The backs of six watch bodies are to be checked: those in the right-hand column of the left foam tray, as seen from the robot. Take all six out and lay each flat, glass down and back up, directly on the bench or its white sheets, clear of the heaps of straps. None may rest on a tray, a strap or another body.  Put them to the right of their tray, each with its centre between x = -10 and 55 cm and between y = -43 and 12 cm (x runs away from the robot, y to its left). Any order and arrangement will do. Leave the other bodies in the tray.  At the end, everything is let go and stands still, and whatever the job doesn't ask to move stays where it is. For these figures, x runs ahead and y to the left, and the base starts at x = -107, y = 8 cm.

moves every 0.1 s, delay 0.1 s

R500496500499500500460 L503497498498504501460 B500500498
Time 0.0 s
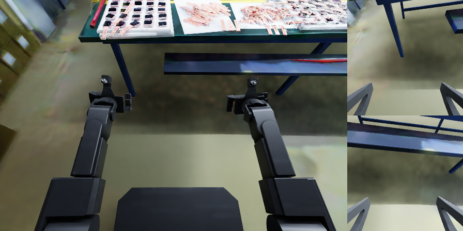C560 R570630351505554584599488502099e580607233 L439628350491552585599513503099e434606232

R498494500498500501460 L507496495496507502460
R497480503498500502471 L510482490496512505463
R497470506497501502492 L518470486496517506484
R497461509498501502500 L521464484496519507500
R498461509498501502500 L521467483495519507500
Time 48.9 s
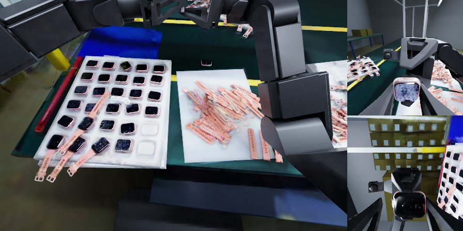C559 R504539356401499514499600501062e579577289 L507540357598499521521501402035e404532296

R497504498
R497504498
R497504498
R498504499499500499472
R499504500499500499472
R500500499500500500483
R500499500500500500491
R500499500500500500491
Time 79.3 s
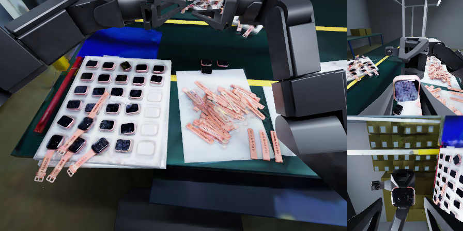C559 R512541359401500516500600501062e586575288 L507541356598499520520501402036e405540294

R475500489
R483502494
R489503496
R493503497
R494503497
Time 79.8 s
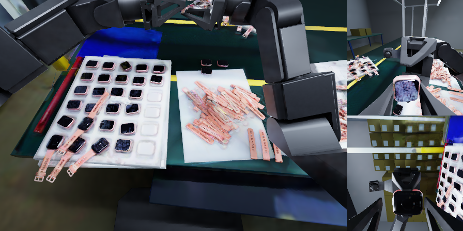C559 R505540356401499515499600501062e582577288 L507541356598499520520501402036e405540294

R496503498
R496503498
R497502498
R498501499
R499500500500500500472
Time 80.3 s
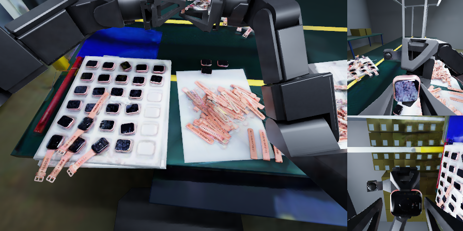C559 R504540356401499514499600501062e582577288 L507541356598499520520501402036e405540295

R500500500500500500472
R500500500500500500483
R500498500500499500492
R500498500500499500492
R500499500500500500492
L500501500500500500515
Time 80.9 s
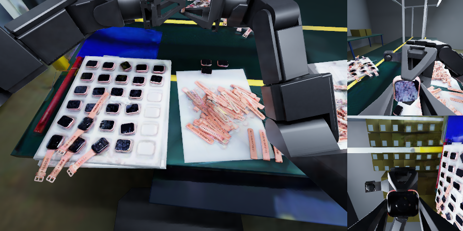C559 R504541356401500515500600500042e582577288 L507541356598499520520501402036e405540295

L500500500500500500515
L500500500500500500511
hold
hold
hold
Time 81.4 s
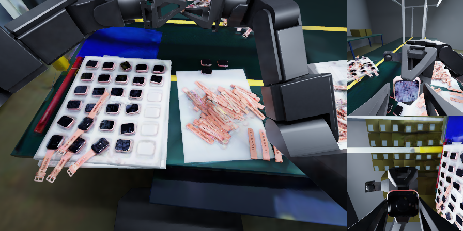C559 R504541356401500515500600500042e582577288 L507541356598499520520501402048e405540295

hold
R505501501500500497490 L496501499500500504516
R510501503500501495490 L492501498500501508516
R523504507502502488490 L484501495500503513510
R537508510503504482490 L475503494500503517500
R530505509502504487490e524484503 L479502498501501512500
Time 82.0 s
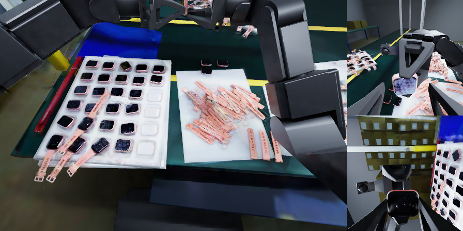C559 R507543356402510514510599500042e585574289 L505542355598513517517502402064e404537295

R525508507502503488490e519487501 L483507496501501511500
R522514507502501485490 L483516492500503516500
R520510506502501488490 L487511493500503511500
R528511511502504488490 L485509497500502511500
R528521510501504484490 L486518495500503516500
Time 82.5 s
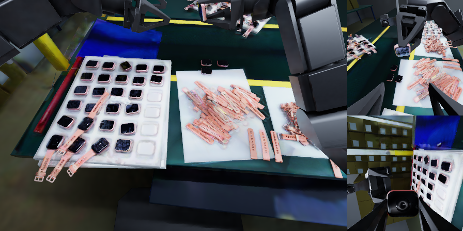C559 R518549359407532518533594503042e596567290 L497548353593534514513506401064e400529293

R522516508500503488490 L488513499500501511500
R525516509500504488490 L488514500500500512500
R526522510501503484490 L486522499500501517500
R520517508501502488490 L490515498500502511500
R524518509500504488490 L492515499500502511500e503498502
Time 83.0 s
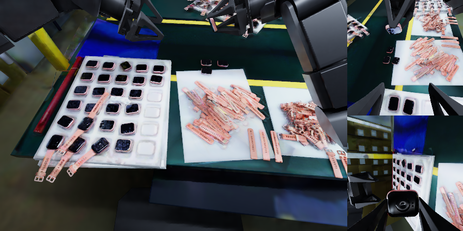C559 R527558362417552522554584504042e603561290 L493556351583555510507507400064e400525295

R525524509501504484490e516481500 L491523499500502516500e506497505
R520518507500503488490e515482500 L495515500500501511500
R524518508501503487490 L499516498500503512500
R524524509502503483490 L498520498500503516500
R519519507500503488490 L499515499500502511500
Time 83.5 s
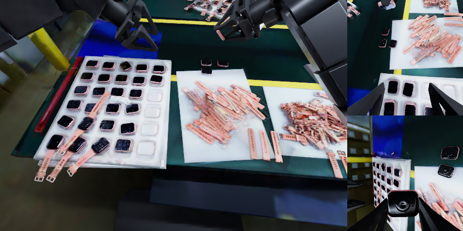C559 R535568364432569525572569503042e608555290 L489566350569572507503507400064e402523296

R520520507500504488490 L500517498500503511500
R523526509502504484490 L496522499500503516500
R518520506500503488490 L500516499500502511500
R519521505500503488490 L501516499500503511500
R522525509502504484490 L496521500500503516500
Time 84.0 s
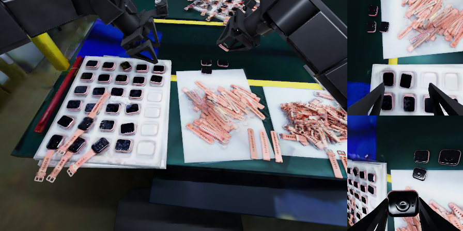C559 R542580367450582528586552502042e609552291 L489575349552585504497506400064e408521300

R518519506500503488490 L500516500500502512500
R516522505500503488490 L502516499500503512500
R519526508502504484490 L497521500500503516500
R513521504500503489490 L500516500500502511500e515503507
R510521503500502490490 L501515500500502510500e514504507
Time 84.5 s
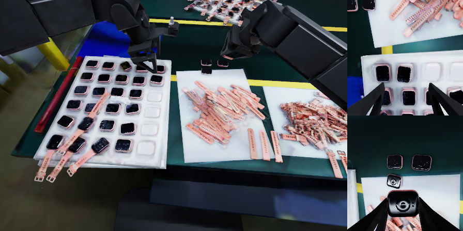C559 R550592369473591532596529499042e608550293 L488584349530595501490504401064e415520305

R508521505502502488490 L498516501500501511500
R506524503500502488490 L500519499499502511500
R503514502500501493490 L501515497499502507500
R504510503500502495490 L498512499499501506500
R506510504501502494490 L496512499499501507500
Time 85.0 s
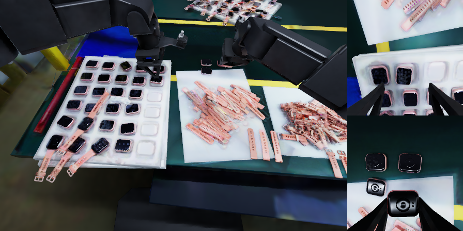C559 R552601370488594533599514497042e604550295 L488590349515599501488503401064e422521308

R503512503501501494490 L499513498499501507500
R501509502501501495490 L501511498500501506500
R503508502500502495490 L499510498500501505500
R504509502500501495490 L498509498499501504500
R503508502500501496490 L498510498499501505500
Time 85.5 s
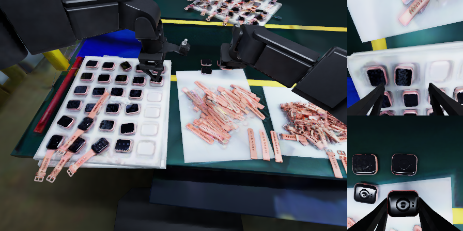C559 R553606370497594534600505495042e602551297 L488593349506600500486501401064e426521310

R503507502501501496490 L499510498499500505500
R503505503501501497490 L500508497499501503500
R502503501 L499506498
R503501502 L498505498e502497501
R503501502 L498505498e502497501
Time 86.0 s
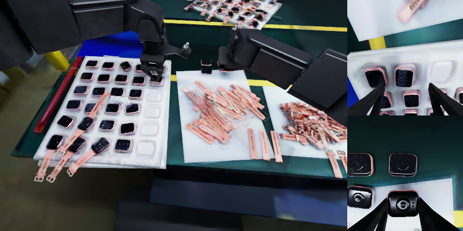C559 R553608370501594535600501495042e600551297 L488595349502600500485500401064e428521310

R503501502 L498503498
R503500502 L501498500
R501500501 L501498501
hold
hold
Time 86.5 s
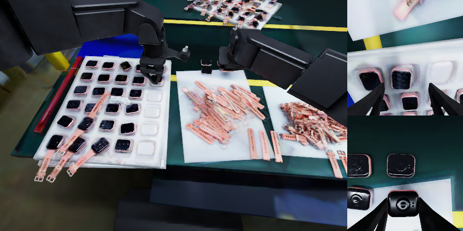C559 R554608371502594535600500494042e600551297 L487597349501600499485499401064e428521310

hold
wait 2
R500503500 L498508499
R500506500 L496514500
R500506500 L495517499
R500509498 L496517497
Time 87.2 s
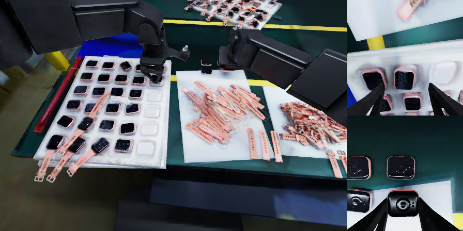C559 R554609371502593536600500494042e600551298 L487597350502600501485501401064e428521311

R500511498 L497515496
R500510498 L498511498
R500508498 L499510498
R500506498 L499510497
R501504498 L499510496
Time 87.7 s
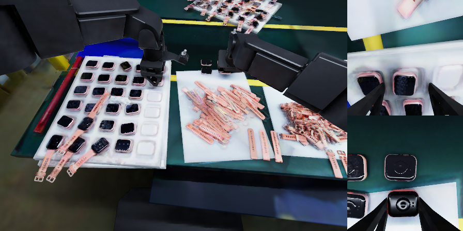C559 R554612371502593536600500494042e599553297 L486601350501600501485501401064e429523311

R500503498 L498509497
R500502499 L498508497
R500502499 L498507497
R500502499 L498507497
R500502499 L498507497
R500502499 L498507497
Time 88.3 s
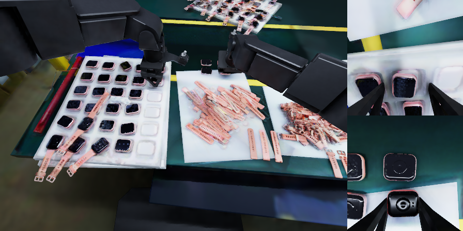C559 R554613371502593535600500494042e599553297 L486602350501600501485501401064e429523311

R500502499 L499505497
R500502499 L499502499500501500474
R500502499 L499502499500501500474
R500502499 L500502498499500500485
R500502499 L500502498
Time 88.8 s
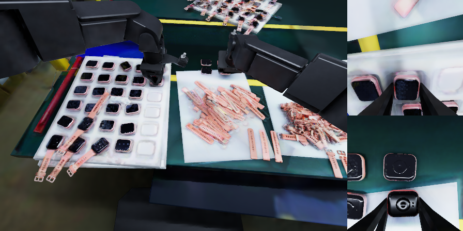C559 R554613371502593535600500494042e599553297 L486603350501600500485500401037e429524310

R500502499 L500502499
R500502499
R500502499 L500501501
R500502499 L500502500
R500502499 L501504500
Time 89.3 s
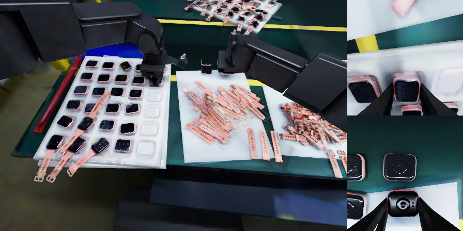C559 R554613371502593535600500494042e599553297 L486604349501600500485500401037e429524310

R500502499 L501505500
R500502499 L500504500
R500502499 L500504500
R500502499 L500504500
R500502499 L500504499
R500502499 L500504500
R500502499 L500504499
R500502499 L500504499
R500502499 L500504499
R500502499500500500515 L500504499500500501488
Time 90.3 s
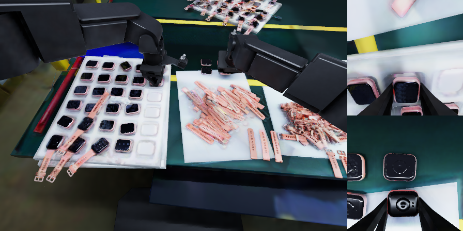C559 R554613371502593535600500494042e599553297 L486604349501600499484500401037e429525310

R500502499500500500515 L500504499500500501488
R500502498499500500512 L500504499500500500491
R500500500 L500500500500500500491 B500500500
R500500500 L500500500500500500491
hold
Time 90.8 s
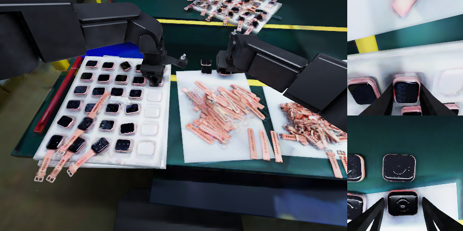C559 R554613371502593536600500494055e599553297 L486604349501600500485500401035e429525310

hold
R500495500 L500496500
R500490500 L500493500
R498475500501500503500 L501482501500500497490
R497464500501499506500 L502472501501499494490
R492453502502497513507 L505463504503498487490
R496450504502498518507 L506458502503498481490
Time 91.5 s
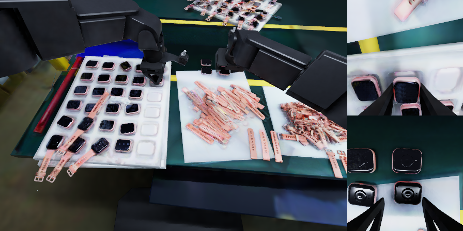C559 R551607369496595532600506496057e600552297 L487600350506600498487499401035e428523310

R494454501501498519500 L508460498502499479490
R490457498501498519500 L512461497503500478490
R484459496501497520500 L515461497503500478490
R484461495501497520500 L514462496502499479490
R484467493500498520500 L514465495502499479490
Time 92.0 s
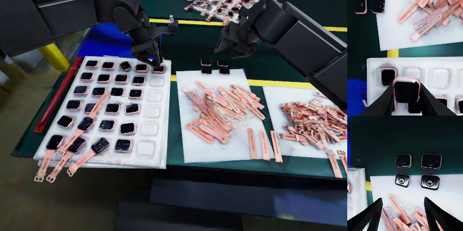C559 R544587369462587530592540499061e607551293 L490584353540592503496505400035e415522305

R483468492500498520500 L515467494502500478490e480513488
R480467492500498520500 L515468494502500479490e483515488
R478467492500497520500 L517468495502499479490
R475467492500497520500 L517466495502499479490
R473467492500496520500 L517465495502499479490
